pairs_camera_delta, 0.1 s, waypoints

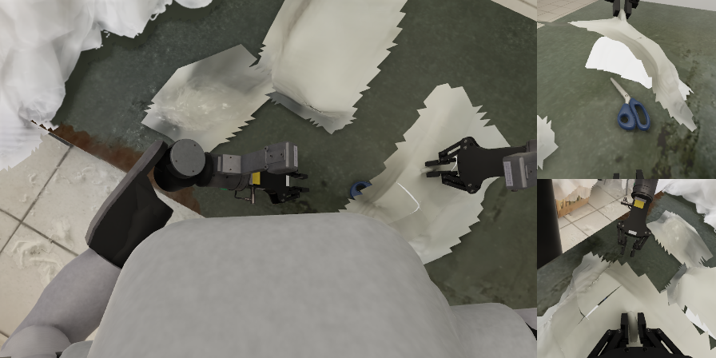R 277 -17 732, -81 9 57, -14 -99 -5, 10. L 65 8 849, 79 12 60, 1 98 -20, 19. Camera 905, 0 -20 -98

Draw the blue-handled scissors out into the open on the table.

R: position x=-3 y=-2 z=-2 rotation rx=+0.5 ry=-0.2 rz=+0.0 grip=-10 | L: position x=+0 y=+0 z=+0 rotation rx=+0.0 ry=-0.4 rz=+0.0 grip=-1
